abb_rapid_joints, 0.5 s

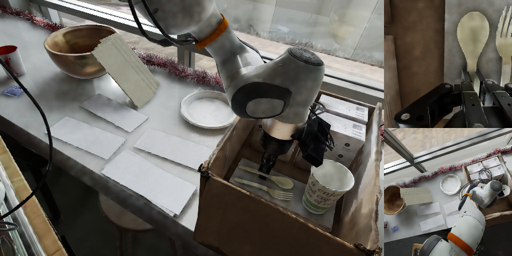R joints -26 49 -7 -91 9 140 -145, 580 -371 48, 0 0 -100, -95 -32 0, 11. Camera 134 -542 603, 52 53 -68, 73 -69 2
MoveAbsJ [-26.3,48.6,-7.2,-90.8,8.7,139.6,-145.0], vmax, fine, tool0;
g_MoveTo 10.6;

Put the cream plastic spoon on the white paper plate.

MoveAbsJ [-24.8,38.3,-8.9,-94.0,7.8,132.2,-144.4], vmax, fine, tool0;
g_MoveTo 0.0;
